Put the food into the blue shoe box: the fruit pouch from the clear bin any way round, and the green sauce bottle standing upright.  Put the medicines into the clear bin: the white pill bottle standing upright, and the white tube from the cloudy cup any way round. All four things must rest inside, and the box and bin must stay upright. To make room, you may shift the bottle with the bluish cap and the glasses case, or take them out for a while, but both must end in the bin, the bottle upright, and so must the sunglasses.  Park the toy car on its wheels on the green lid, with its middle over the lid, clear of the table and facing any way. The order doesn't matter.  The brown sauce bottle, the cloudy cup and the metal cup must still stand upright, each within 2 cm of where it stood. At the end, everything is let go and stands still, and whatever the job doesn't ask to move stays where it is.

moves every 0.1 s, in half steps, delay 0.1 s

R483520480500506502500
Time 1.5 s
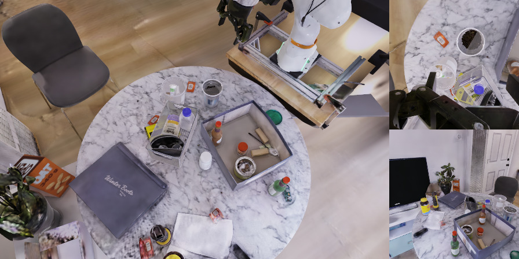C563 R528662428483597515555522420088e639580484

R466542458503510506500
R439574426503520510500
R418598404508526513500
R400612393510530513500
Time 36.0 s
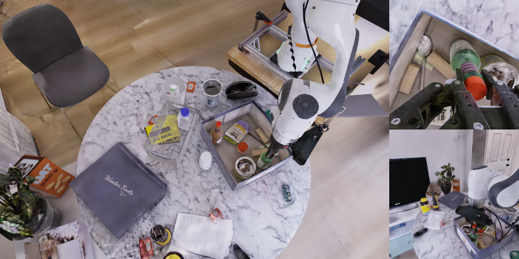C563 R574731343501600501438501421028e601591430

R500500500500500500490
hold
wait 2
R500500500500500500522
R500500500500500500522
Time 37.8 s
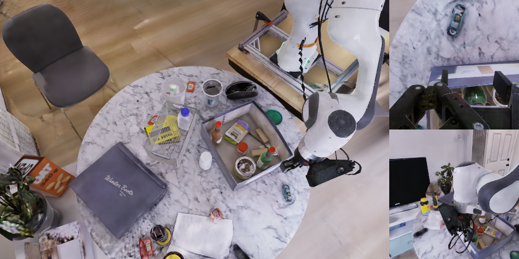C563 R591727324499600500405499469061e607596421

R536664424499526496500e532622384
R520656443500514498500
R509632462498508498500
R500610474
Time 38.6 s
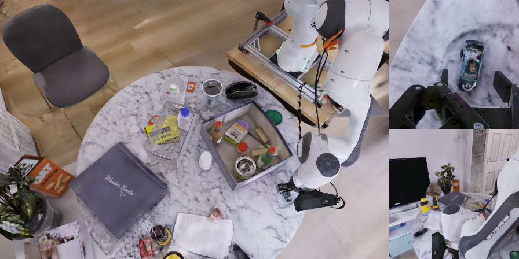C563 R597765314499600501401499486061e613621399

R503504492
R499500494
R497500496
hold
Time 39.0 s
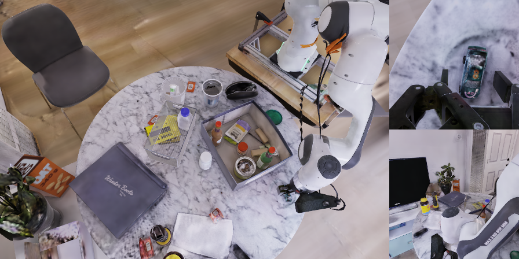C563 R597766313498600501401499485061e616623398

hold
hold
hold
hold
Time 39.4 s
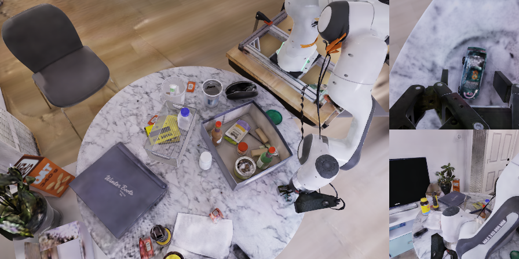C563 R597766312500600500401500484061e615623398

hold
hold
hold
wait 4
R502498500500500500460
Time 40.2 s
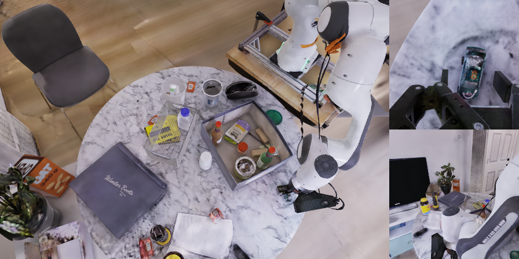C563 R597767312500600500401500485061e615623398

R502498500500500500460
R500498500500500500460
R500498500500500500460e526502498
R500498500500500500463e532504498
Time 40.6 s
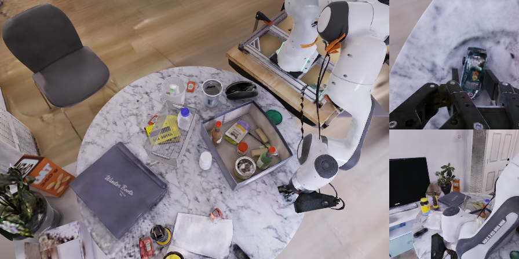C563 R597767312501600500401501485033e616623398

R498498502502498502473
R503468504503492504475
R505438505502488502475
R520402526502464502475
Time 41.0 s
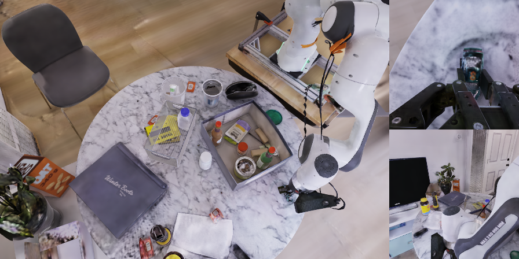C563 R597766311500600499402500483026e618622398

R533372550504444499490e519390568
R560384599506426501490e522372586
R584408638506418501490
R594440671506414501490
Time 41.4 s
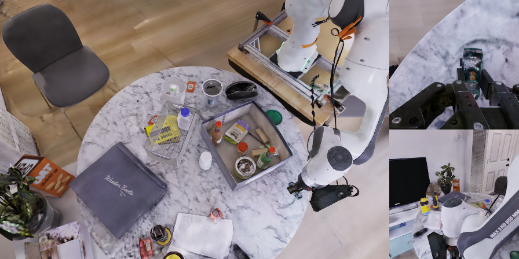C563 R603753314500600498410499456026e621613403

R596458685502412502490
R573468696500410500490
R552468701498408500490
R516468704498408500490
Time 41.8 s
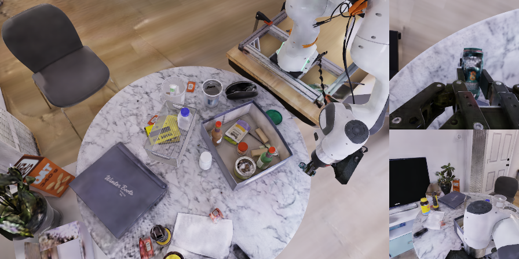C563 R616750333499600500434500425026e623601413

R490466703498408500490
R465468699498412500490
R448470695498414498490
R437474688496422499490
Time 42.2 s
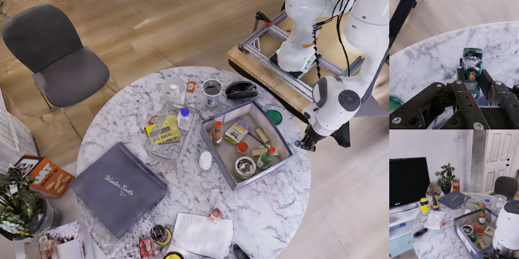C563 R616749364499600501481501402026e620590426

R430478683496432499490
R425486670496454499490
R417492659496474499490
R427512627496488499490
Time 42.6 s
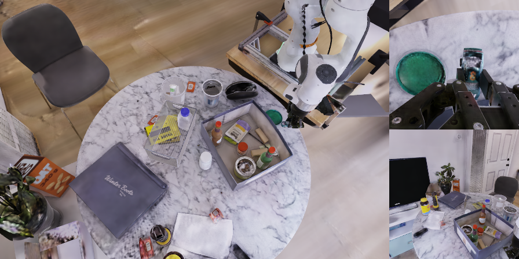C563 R604750389499600501512501401026e613585436

R439528601496494499490
R466540561
R485550534
R496550515
